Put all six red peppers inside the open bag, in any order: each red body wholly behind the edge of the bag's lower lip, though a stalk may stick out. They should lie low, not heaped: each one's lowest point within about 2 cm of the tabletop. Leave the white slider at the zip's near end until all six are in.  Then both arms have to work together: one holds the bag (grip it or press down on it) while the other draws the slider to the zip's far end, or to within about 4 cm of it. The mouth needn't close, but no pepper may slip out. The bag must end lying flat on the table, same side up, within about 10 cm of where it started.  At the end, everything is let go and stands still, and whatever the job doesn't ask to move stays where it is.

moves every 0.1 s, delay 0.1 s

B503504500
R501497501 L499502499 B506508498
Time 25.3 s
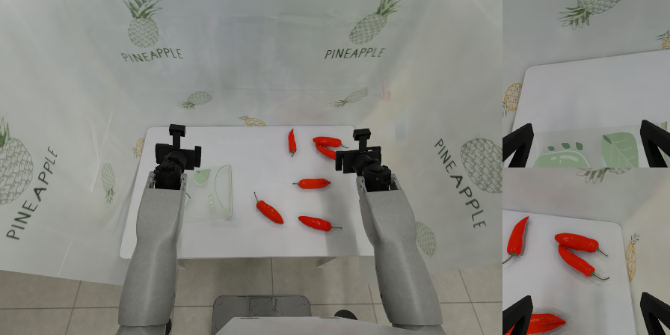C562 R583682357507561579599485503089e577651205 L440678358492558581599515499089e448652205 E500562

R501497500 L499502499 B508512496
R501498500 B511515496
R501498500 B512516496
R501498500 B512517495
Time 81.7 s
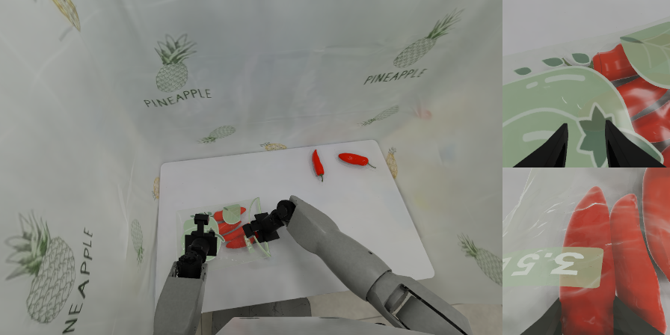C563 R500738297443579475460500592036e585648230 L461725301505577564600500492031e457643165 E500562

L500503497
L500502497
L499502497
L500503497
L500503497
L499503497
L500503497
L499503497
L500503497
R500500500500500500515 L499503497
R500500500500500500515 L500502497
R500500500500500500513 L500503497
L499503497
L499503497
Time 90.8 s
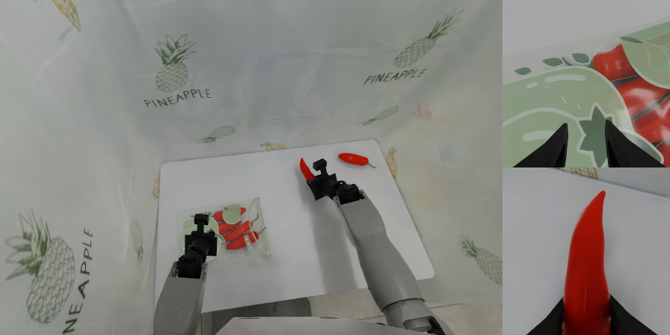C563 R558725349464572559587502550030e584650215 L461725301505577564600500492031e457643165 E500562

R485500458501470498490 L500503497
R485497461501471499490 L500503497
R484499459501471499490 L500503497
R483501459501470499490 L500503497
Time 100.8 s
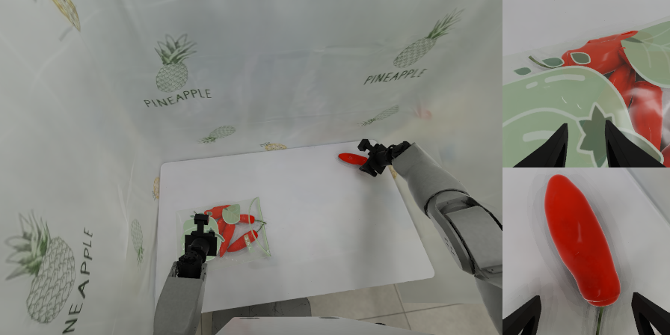C563 R621733377481591537559480579075e601623271 L461725301504577564600501492031e457644165 E500562

R499512510 L500503497
R502519504 L500504498
R503518499 L500503499
R502515497 L500503499
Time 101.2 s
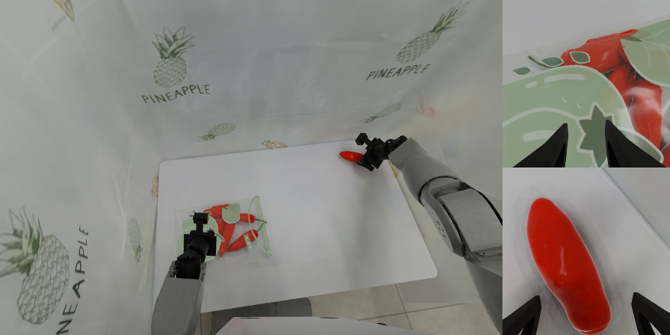C562 R616731382480590539560479577075e594618279 L458720301504577563600501493031e455642164 E500562

R500505502 L500503499
R496496509 L500502498
R498497507 L500502498
R500500502 L500502498
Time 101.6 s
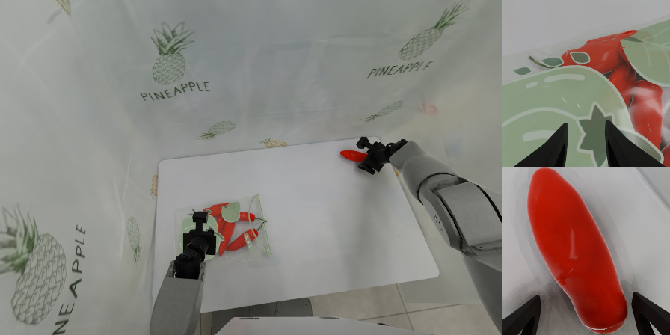C562 R620731384481590538560480577075e595615285 L461717305504577564600501493031e457641167 E500562

L500503497
R500503498 L500503498
R501503498 L500502498
R501503499 L499502498
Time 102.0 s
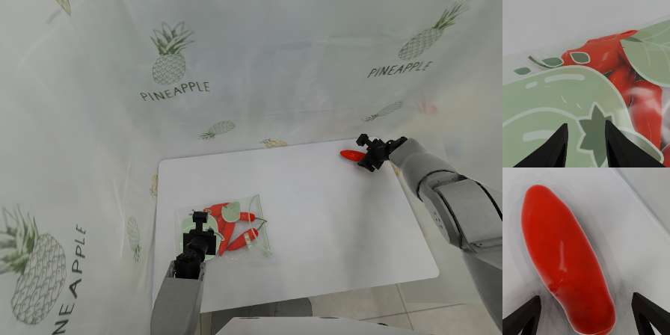C562 R620729386481590539560479577075e595614286 L461717305504577564600501493031e457641167 E500562

R501503499 L499502498
R500502500 L500502498
L500503497
L500503497
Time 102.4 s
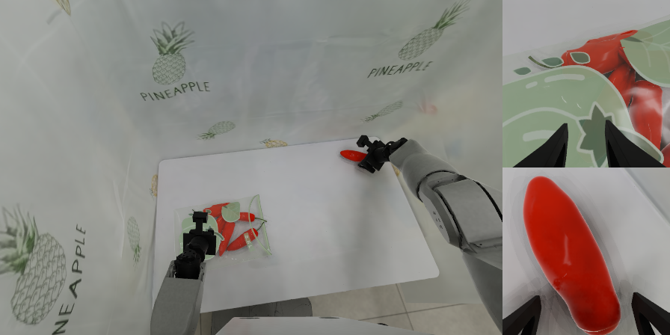C562 R620730385481590539560480577075e595614286 L461717305504577564600501493031e457641167 E500562

L500502498
L500502498
L500502498
R500501500500500500460 L500502498
R500502500500500500460 L500502498
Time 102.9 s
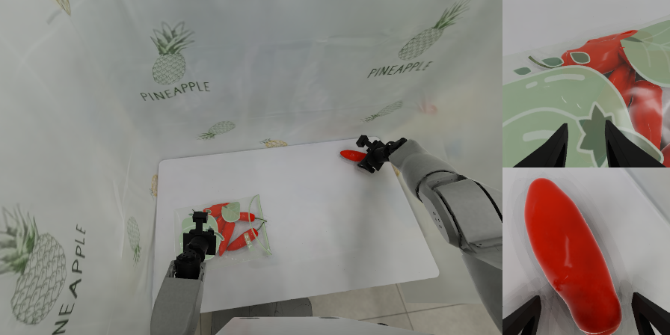C562 R620730385481590539560480577068e594614286 L461717305504577564600501493031e457641167 E500562

R501502500500501500460 L499503497
R501501500500501500460 L500502498
R500501500500500500460 L500502498
R500501500500500500460 L500502498
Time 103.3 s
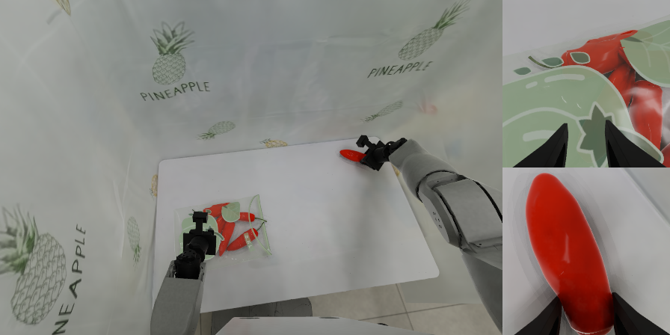C562 R620730385481590539560479577041e595615285 L461717305504577564600501493031e457641167 E500562

R500501500500500500460 L500502498
R500499500 L499502498
R498496498 L499502498
R496492495e529534452 L500502498
R494486489e535538441 L500502498
R501491483e528528453 L499502498
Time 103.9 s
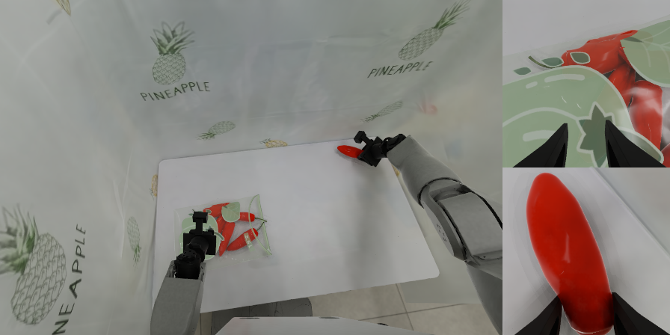C562 R616726388480589540560478577041e599619278 L461717305504577564600501493031e457641167 E500562

R497485480e528524452 L499502498
R493484482499499500461 L500502498
R485477482500498501461 L500502498
R490481487500499500461 L499502498
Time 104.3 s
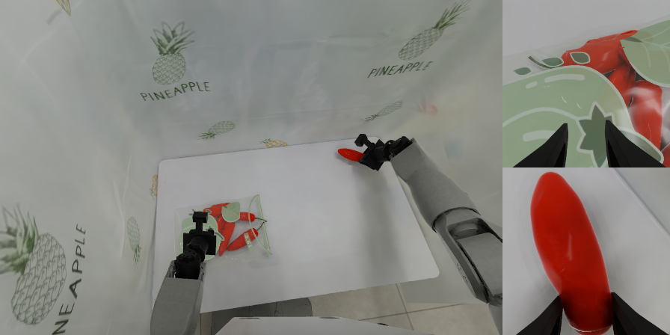C562 R614722380480590538560480578039e608628262 L461717305504577564600501493031e457641167 E500562

R477486477501495502490 L499502498
R483496477499495501490 L500502498
R471496466499492502490 L500502498
R461500456498490503490 L499502497
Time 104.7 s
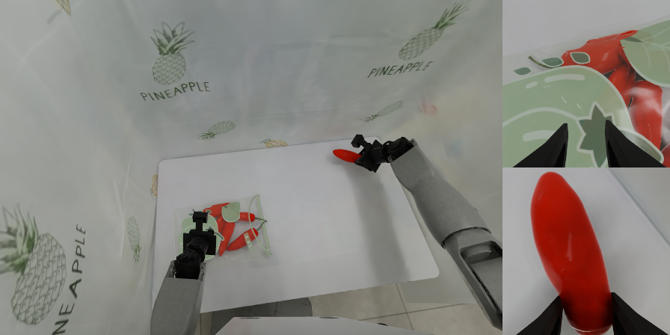C562 R606715374476589538556481581039e613631250 L461717305504577564600501493031e457641167 E500562

R449500448498487505490 L499502498
R449505446497487505490 L500502498
R449506446497487504490 L500502498
R449503449497486504490 L499502498
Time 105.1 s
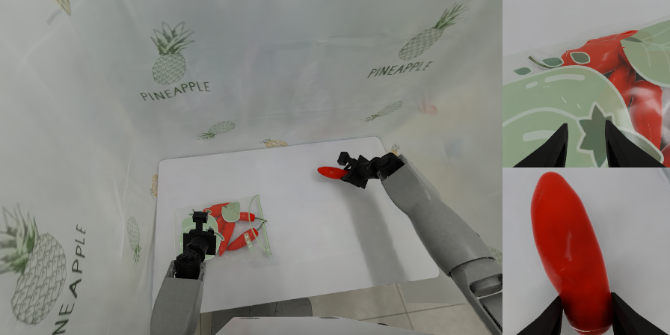C562 R586716356465589531543486589039e616635236 L461717305504577564600501493031e457641167 E500562

R450502450497486504490 L499502498
R451501451497487504490 L500502498
R450500451497487504490 L500502497
R449501450496486503490 L499502498
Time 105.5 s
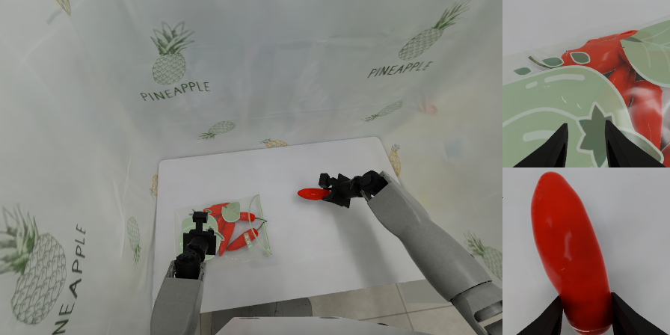C562 R565717336455587519526492596039e617637226 L461717305504577564600501493031e457641167 E500562

R449502450495486503490 L499502498
R454506458496488503490 L500502497
R459508467497491502490 L499502498
R469511480498494501490 L499502498
